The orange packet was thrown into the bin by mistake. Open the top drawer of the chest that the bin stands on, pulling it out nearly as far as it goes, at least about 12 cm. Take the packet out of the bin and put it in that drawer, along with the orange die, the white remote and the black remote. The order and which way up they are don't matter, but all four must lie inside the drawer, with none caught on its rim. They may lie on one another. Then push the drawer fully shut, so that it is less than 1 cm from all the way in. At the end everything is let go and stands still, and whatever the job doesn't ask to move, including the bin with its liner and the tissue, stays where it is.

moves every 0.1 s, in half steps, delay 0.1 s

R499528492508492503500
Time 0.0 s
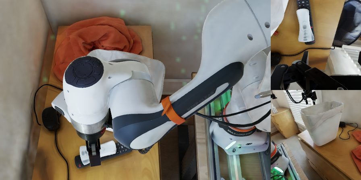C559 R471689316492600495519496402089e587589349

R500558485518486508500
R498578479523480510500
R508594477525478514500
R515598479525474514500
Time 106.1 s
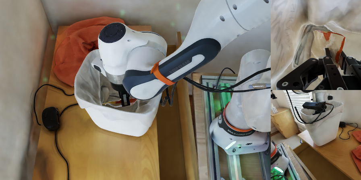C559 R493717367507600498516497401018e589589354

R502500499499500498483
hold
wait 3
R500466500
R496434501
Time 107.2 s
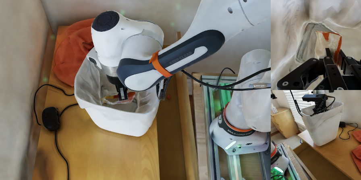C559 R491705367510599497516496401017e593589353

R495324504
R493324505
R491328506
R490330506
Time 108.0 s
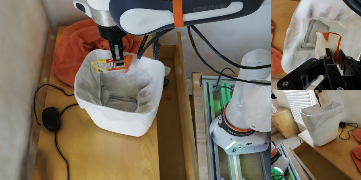C559 R490658370507600497514496401017e603590351

R512478532506504500490
R509492522506502500490
R505496519506502500490
R505496519506502500490
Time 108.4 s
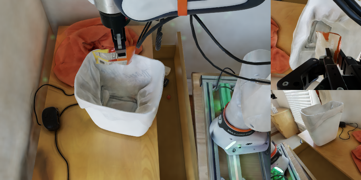C559 R492654373507600498512497401016e604590351

R504496516
R504496509
R501496504
R501496497
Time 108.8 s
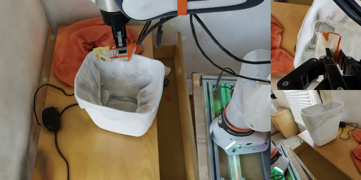C559 R492654376507600500511499401016e604590351

R500496496
R502498495
hold
hold
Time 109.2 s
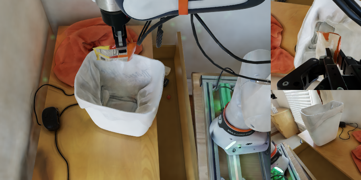C559 R492653376507600500511499401016e604590351

hold
hold
hold
R513500527503504501490
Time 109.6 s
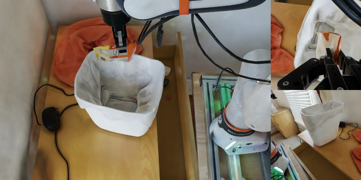C559 R492653375507600500511499401015e605590351

R526498554504510500490
R539496577505514502490
R537496567505514502490
R541510566503514503490
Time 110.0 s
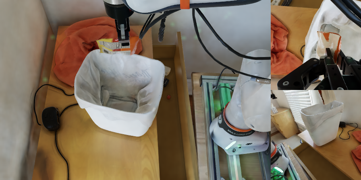C559 R495652383507600502506502400015e606590352

R543526565503514503490
R546538572503516503490
R535536561503512503490
R531542563504512505490
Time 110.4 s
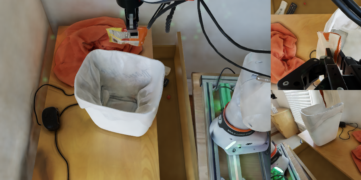C559 R501654393508600503498503400015e609591351

R531548563505512507490
R533556568505514507490
R529550557503510507490
R531552557503510507490
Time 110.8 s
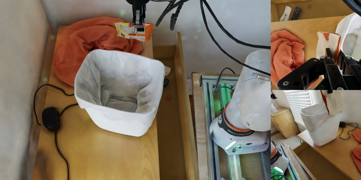C559 R507661403508600503490504401015e610591351

R532554558503510507490
R536558565505512507490
R530550555505510507490
R531552557505510507490
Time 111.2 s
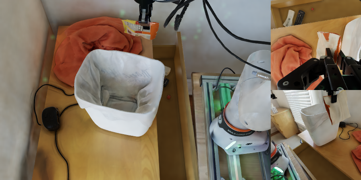C559 R511667411507600503483504401015e611591351

R534552560505510507490
R539558566505512507490
R533548556505510507490
R534550558505510507490
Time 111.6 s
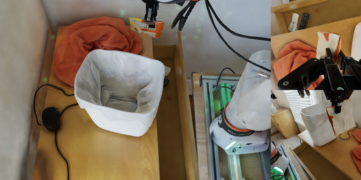C559 R518675420506600504476505403015e612592350

R534554560505510507490
R538560569505512507490
R532552558504508505490
R532556560504508505490
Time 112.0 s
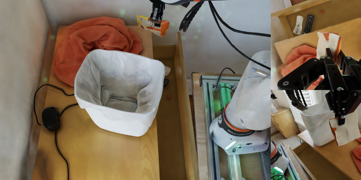C559 R522681427505600505470506405015e612592350

R532558560506508504490
R537564567507510506490
R533556556504508505490
R535558557504508505490
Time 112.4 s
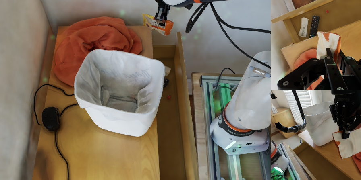C559 R527688434504600506463507407015e610591352

R538560558506508504490
R543568565507508506490
R537558554506506504490
R539560556504506505490
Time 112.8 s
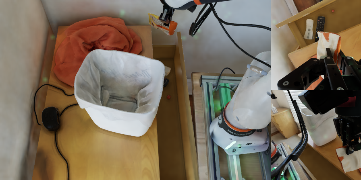C559 R533696442503600507457508410015e607590353

R540562557506506504490
R545568564507508506490
R540558553506506504490
R534568542505504502490
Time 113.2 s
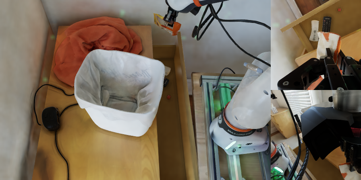C559 R539706450501600508451508413015e602590357

R524578534
R521592531503500503490
R516574524
R513580521
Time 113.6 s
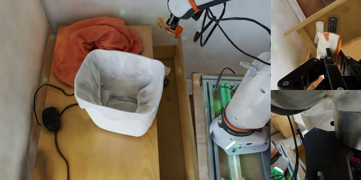C559 R542715453502600510450509414015e597590361

R505584517504498505490
R503580514504498505490
R504590516505500507490
R505596519507500506490
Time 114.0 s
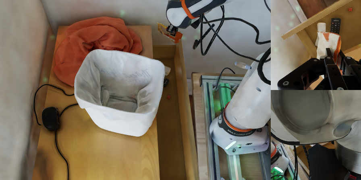C559 R543727454501599511450510414015e588590367

R505588524507500506490
R508594525509500505490
R506596526509500505490
R505588524509498505490
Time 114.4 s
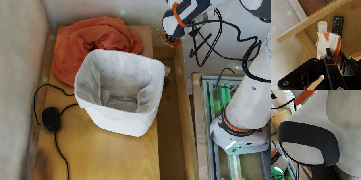C559 R543739456497599513448510415015e577593374

R508594520509498505490
R513598523509500505490
R516588524508500503490
R517592526507500502490
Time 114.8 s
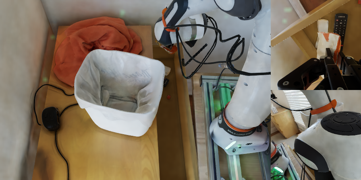C559 R542750457495599516448511415015e568598382

R512596525
R510582524505502502490
R509590522504500500490
R506594521504498500490
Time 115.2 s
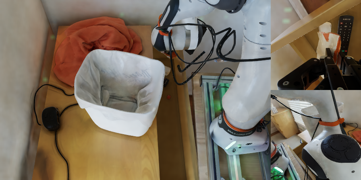C559 R543762458494598517448512416015e564605393

R505576519
R504578520507488495490
R501580525510478492490
R497572529512464487490
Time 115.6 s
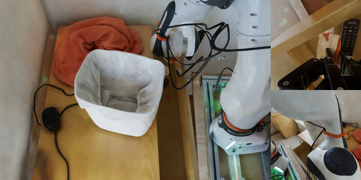C559 R544773459495598518450514414015e562613403

R490568530513456484490
R486554531514452481490
R483540534514450481490
R490526530511464485490
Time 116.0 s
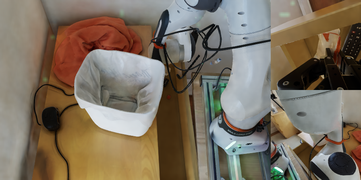C559 R541781462498598522469520407015e557621407

R499516524507478491490
R509508518507488495526
R514506514505492496526
R518504512503496497526
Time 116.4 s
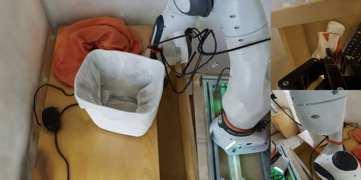C559 R539783464499597525481524405024e552624407

R515506511504496499517
R512506508504498499508
R506506504
R503504501
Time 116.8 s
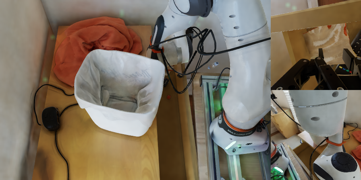C559 R540783465500597526483526405041e552624408

hold
hold
hold
hold
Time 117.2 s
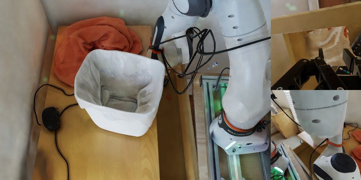C559 R541784465500596526483526405041e552625408

hold
R497468497
R494438496
R494410496492500501500
R497390488483500500500
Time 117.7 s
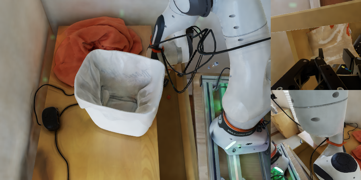C559 R540781467499596527483527405041e553623407

R500380478471500498500
R500378472465502499500
R501408470471502498500
R498440473481500501500
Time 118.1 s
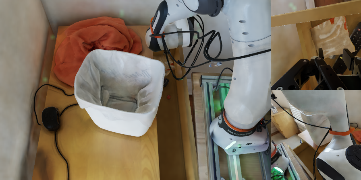C559 R540767468500599517483516403041e556613398

R501472476489500500500
R506492476493500498500
R508498477494500496500
R507496480
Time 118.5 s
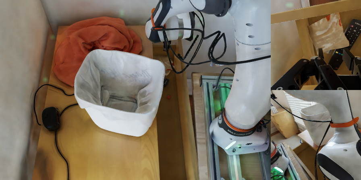C559 R539762467499599512483512402041e558608394

R504494483
R500494489
R499492492
R499492496
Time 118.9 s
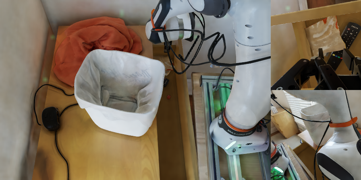C559 R540763465501599510484510402041e557608393

R499494498
R500496500
hold
hold
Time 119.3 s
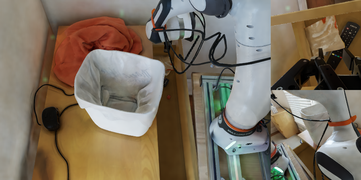C559 R540762464500599510483510402041e558607392

hold
hold
R511496474496504501480
R522492446492508501480
R533484420487510501483
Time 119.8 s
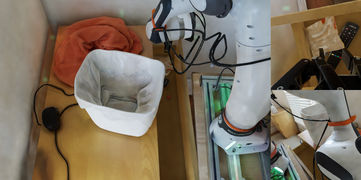C559 R540762463501600509482509402034e558607391

R528482429490510502492
R537478431491508504486
R546480432490506506486
R556482435490506506486
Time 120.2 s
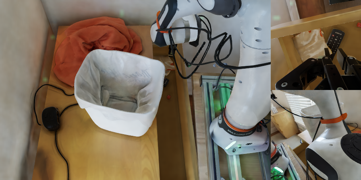C559 R545761453501600504478504403018e562603388

R571488451494500511489
R581492466498494516500
R578494480500490517500
R580510490505488517500
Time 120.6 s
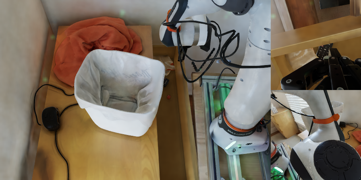C559 R557760444496600497477497403003e570600387

R578524497507488517500
R554524500507490512500
R535546506507492508490
R513570510506494504497
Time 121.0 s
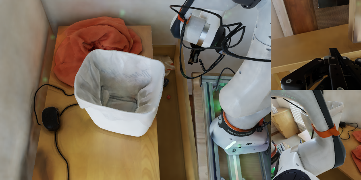C559 R566762442489599498481496402003e576599390

R495578510506496504498
R489578515
R481562518501498504500
R476546522
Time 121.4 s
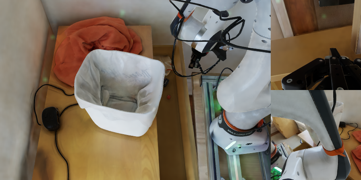C559 R567770440486599499483496402001e577604398

R472530522
R469518521
R464514517504500505500
R456512515506502509500e513518527
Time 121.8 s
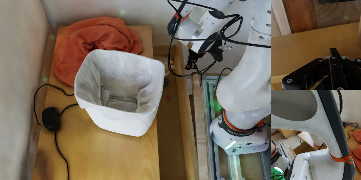C559 R564772441485599498484495401001e577607402

R441512513503502514500
R422512514503500518500
R398512514501500525500
R380512513502500532500
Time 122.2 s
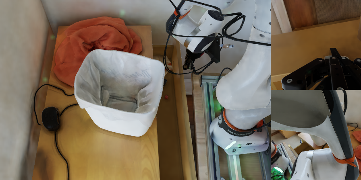C559 R559772441480598499483496402001e579607403

R370510513501500536500
R365510512500500539500
R392510515500500532500
R398510514501500530500
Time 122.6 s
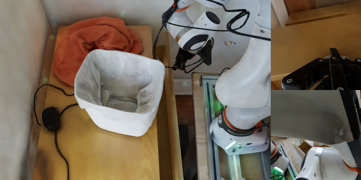C559 R546772441468595500484494401001e582610406

R409508514500500528500
R422508514501502523500
R425508512500502517500
R430506513501502513500
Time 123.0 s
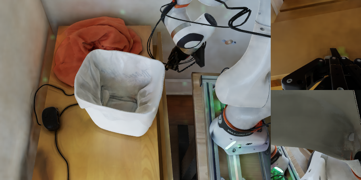C559 R536773442458591499485492401001e583612409

R433506511502502510500
R438506512501502508500
R442506512500502506500
R446506511
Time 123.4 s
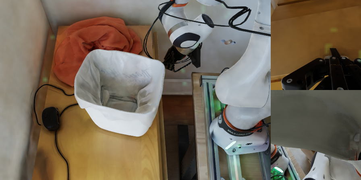C559 R532773442456590499485492401001e583613410

R448506510
R450506509e477516511
R450506509e477516511
R456506509
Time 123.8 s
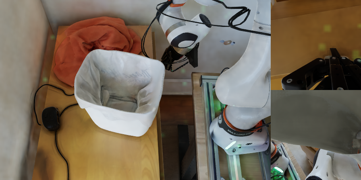C559 R529773442455590499487492401001e582614411

R462506508
R469508508
R473508508501506502500
R478508509
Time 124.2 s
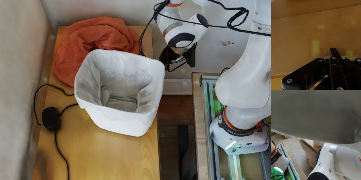C559 R526773442455589499486492401001e580614411

R484508508
R491506506
R499504503
hold
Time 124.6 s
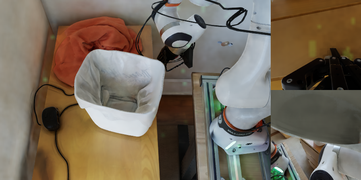C559 R524774443455589500484492402001e579616412

hold
hold
hold
hold
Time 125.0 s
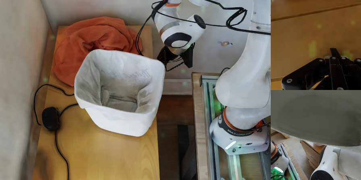C559 R524774443455589500485493401001e579616412

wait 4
R510496498
R523494498
R533492498
R546490497
R554474496499500496514
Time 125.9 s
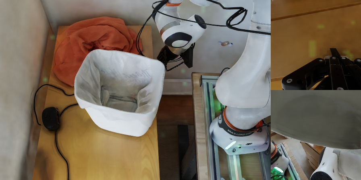C559 R524774444454589500484492402001e580616412

R558458494499500492505
R555440491498500490508
R548424485497502488500
R542414481497504486527
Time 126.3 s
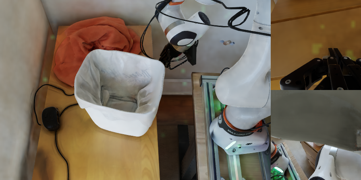C559 R528769446455589500485492401011e581611408

R541408479497504482523
R538404476498504479540
R536402477498504479539
R536402477498506479540
